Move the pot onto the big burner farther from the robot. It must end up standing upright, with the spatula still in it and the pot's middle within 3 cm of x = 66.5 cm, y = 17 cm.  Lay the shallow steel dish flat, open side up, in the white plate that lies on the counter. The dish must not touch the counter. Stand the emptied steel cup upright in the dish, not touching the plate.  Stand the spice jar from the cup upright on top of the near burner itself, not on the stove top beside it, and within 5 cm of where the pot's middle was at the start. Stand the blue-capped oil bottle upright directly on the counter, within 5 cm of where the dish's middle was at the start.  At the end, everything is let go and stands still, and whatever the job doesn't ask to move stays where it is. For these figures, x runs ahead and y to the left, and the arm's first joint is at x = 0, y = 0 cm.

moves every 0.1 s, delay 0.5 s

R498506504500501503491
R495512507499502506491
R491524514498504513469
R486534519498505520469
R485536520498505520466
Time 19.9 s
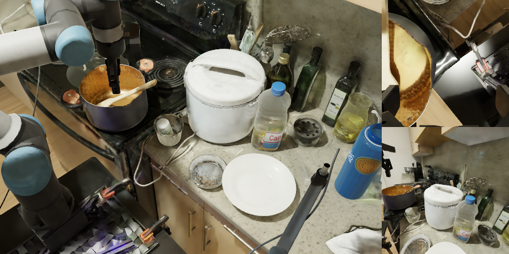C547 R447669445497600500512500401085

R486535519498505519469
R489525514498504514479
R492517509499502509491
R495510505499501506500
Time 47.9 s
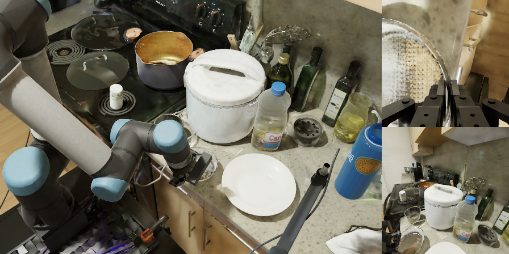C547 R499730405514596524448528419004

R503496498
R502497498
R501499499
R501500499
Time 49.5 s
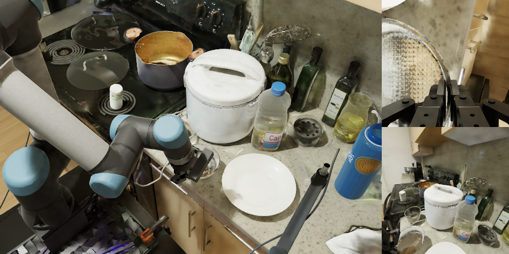C547 R502726404516596524448528419004

R591501471
R582507474
R561520481
R543531487
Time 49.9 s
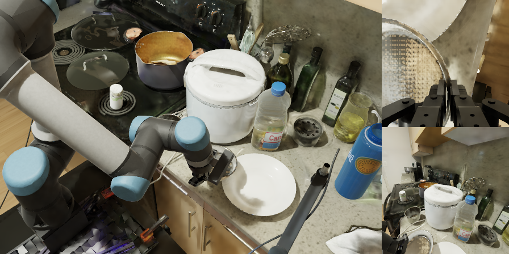C547 R519722398516596524448528419004

R525540492
R514545496
R506540498
R503534499
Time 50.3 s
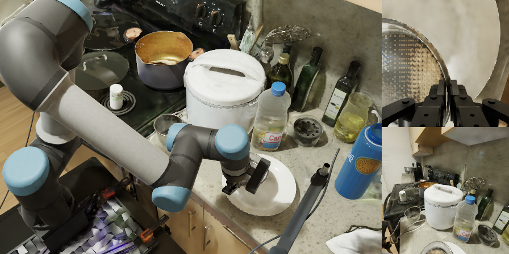C547 R540722391516596524448528419004

R500525500
R499518500
R498512500
R498507500
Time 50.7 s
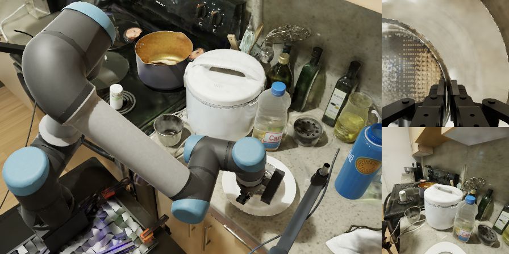C547 R546732389516596524448528419004

R498505500500500501514
R498504501500500501514
R498503501500500501514
R498502501500500501514
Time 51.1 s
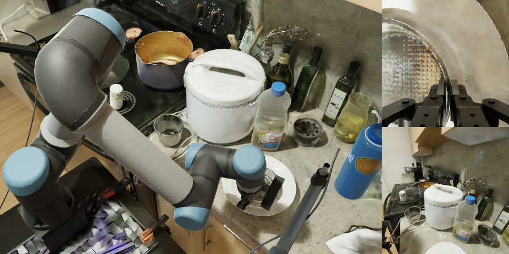C547 R547737389516596523448528419004

R499501500500500500508
hold
hold
hold
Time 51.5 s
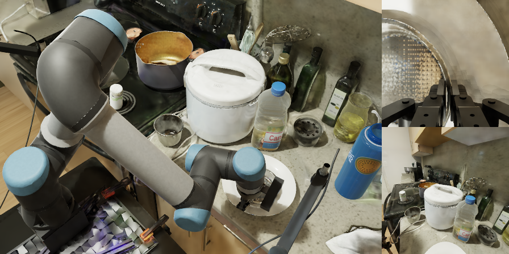C547 R547738389515596524448528419011

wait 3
R499492498
R498484496
R493471495
R489460495
R478459506499499500505
R467462517499498501505
R451466532498497501506
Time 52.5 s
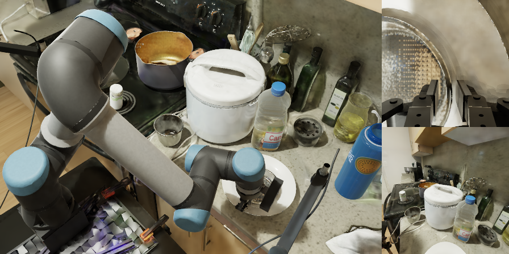C547 R546738389515596524448528419018

R439469545497496501506
R429472555497495501505
R422473561496494502500
R418476565496493502505
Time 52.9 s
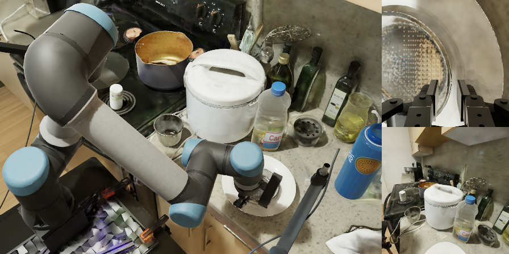C547 R543730389515596523448528419018

R416477566495493502505
R415478567495493502505
R415479567495493502500
R415479566495493502505
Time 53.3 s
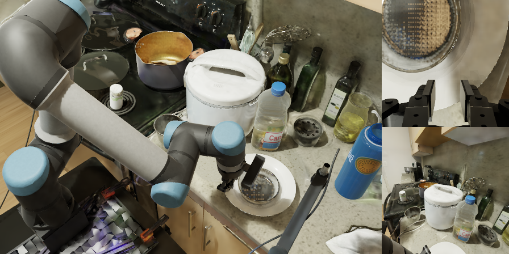C547 R528723400513597522450525417024

R414479566495493502500
R420480561496494502500
R426481556496495501500
R440484546497496501500
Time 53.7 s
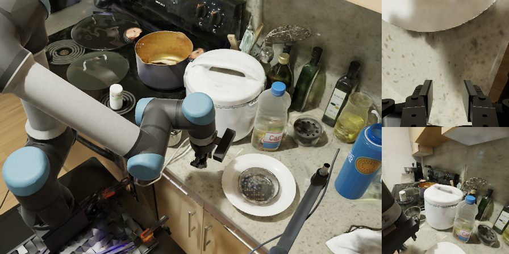C547 R508717416509598519455521413029

R452486536498497500500
R467490524
R480493515
R489496508
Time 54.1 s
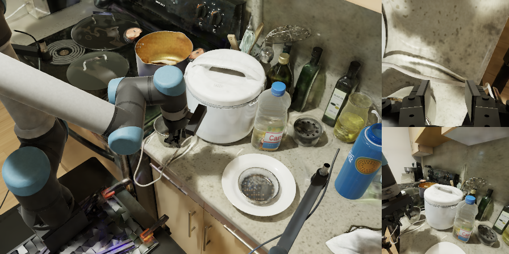C547 R488713432506599515459517410033

R494497505
R497498503
R499498502
hold
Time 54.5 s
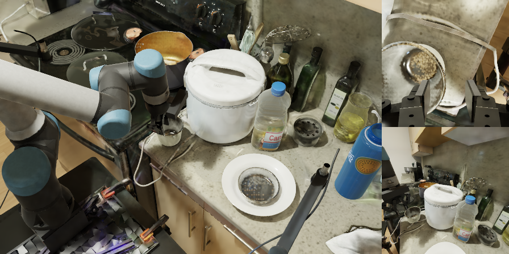C547 R478710440506599514461515409033

hold
hold
hold
hold
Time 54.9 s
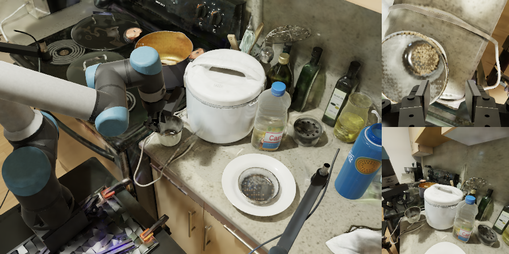C547 R476710441506599514461515409033

R502507501
R502515502
R503530504
R503544505
R503549506
R502551506
R501544505
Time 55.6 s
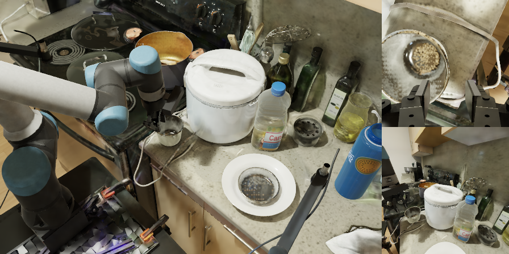C547 R477710442506599514461515409033

R500537504
R500527503
R499518502
R499512501
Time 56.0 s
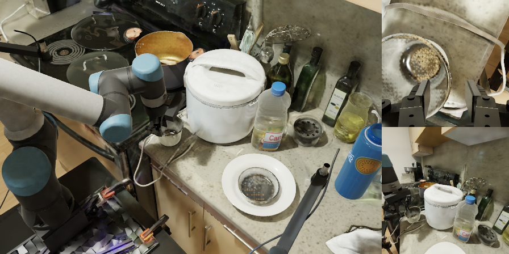C547 R478719443506599514461515409033

R499508500
R499505500500500501467
R499504500500500501467
R498503500500500501467
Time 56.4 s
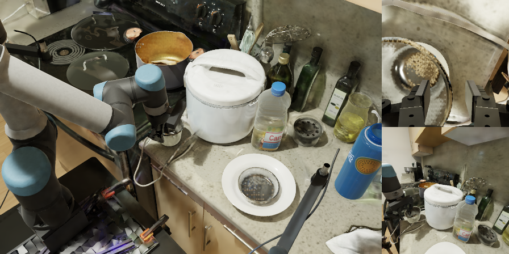C547 R478727444506599514461515409033

R499503500
R499502500500500501477
R499501500500500500491
R499493500
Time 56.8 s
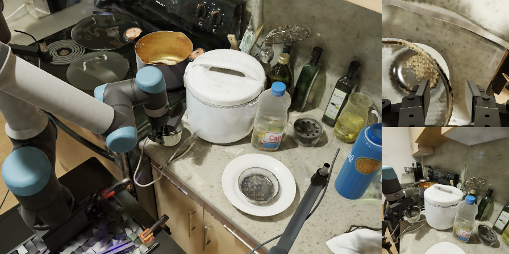C547 R478729444506599514461515409033

R499485499
R499471499
R500457500
R501454500
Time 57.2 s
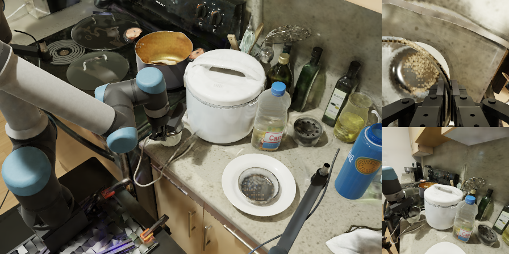C547 R478729444506599514461515409004

R501454500
R501466500
R501476500
R502485500
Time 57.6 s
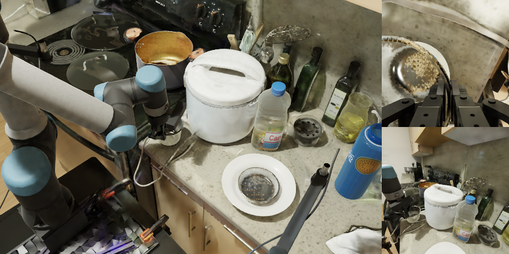C547 R478725444505599514461515409004

R502491500
R502494500
R502495500
R502496500
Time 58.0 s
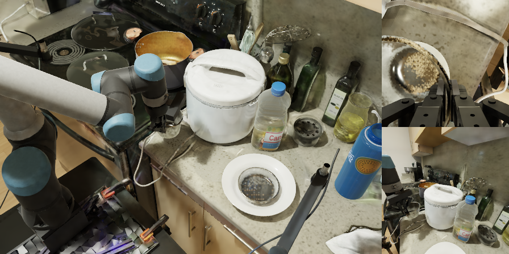C547 R477716444505599514461515409004

R501497500
hold
hold
hold
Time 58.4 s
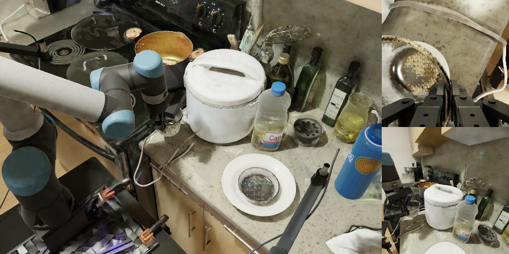C547 R478715444505599514461515409004

hold
hold
R503496494500499501496
R506491489500497501496
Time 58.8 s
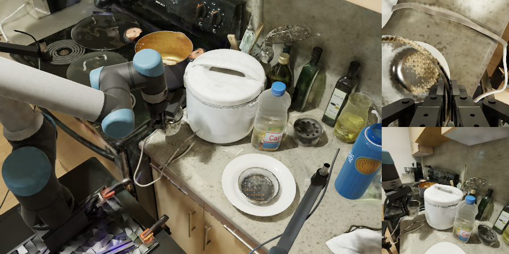C547 R478714444506599514461515409004

R516483476500494501496
R525476465500491500496
R539474451500489500496
R551474439500487500496
R562479433500485500496
R570485429501484500496
R577492431501483500496
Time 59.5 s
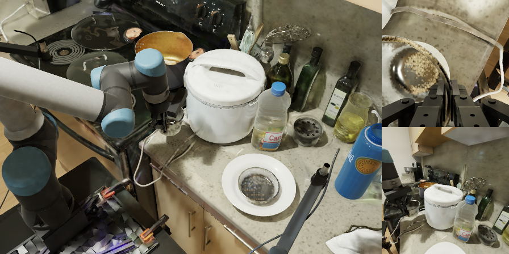C547 R480711440505599514464515408004

R583499434501482500496
R588504440500483500496
R592509444500483500496
R594513449500485501496
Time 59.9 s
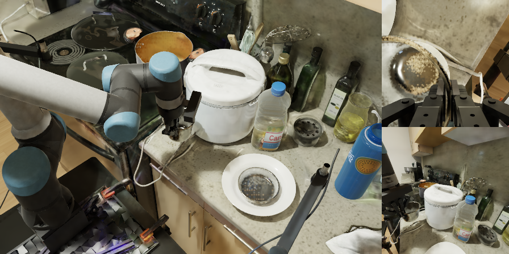C547 R493705426504599514475514404004

R596515453500485501496
R597518457500486501496
R597519460500486501496
R587523465500487500496
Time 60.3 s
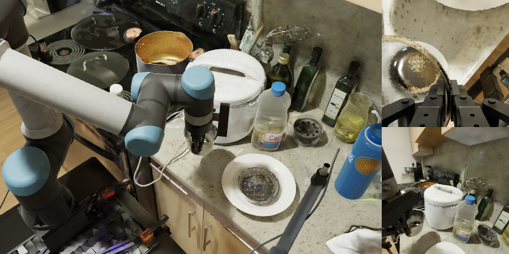C547 R513704411502599515490515402004

R577526470500488500496
R557534477500491500496
R540540484501494501496
R524544490501497501496
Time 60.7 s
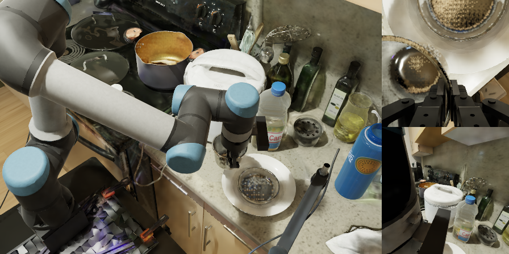C547 R536707400500599515502515401004

R513545494
R507540496
R503534498
R501525498
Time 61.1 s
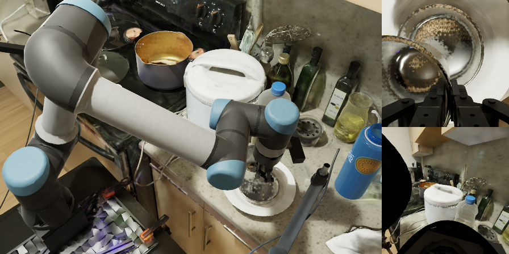C547 R553713393498599514511514402004

R500519499
R499513499
R499509500
R499507500500500500526
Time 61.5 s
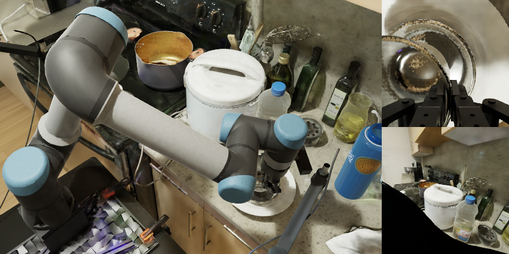C547 R556723392498599515512515402004

R499506500500500501526
R498505500500500501526
R498505500500500501526
R498504500500500501517
